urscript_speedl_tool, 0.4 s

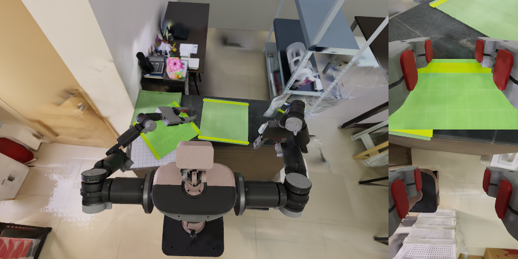R 437 1105 524, 0 100 2, 100 0 -3, 106. L -23 1229 835, 66 59 47, 57 2 -82, 77. Camera 1250, 1 87 50, 100 -1 0

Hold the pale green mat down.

speedl(in_tool([0.000, 0.000, 0.000, 0.00, 0.00, 0.00]), a=5) # right
rq_move(0) # right
speedl(in_tool([-0.022, 0.004, -0.030, 0.00, 0.00, 0.00]), a=5) # left
rq_move(71) # left
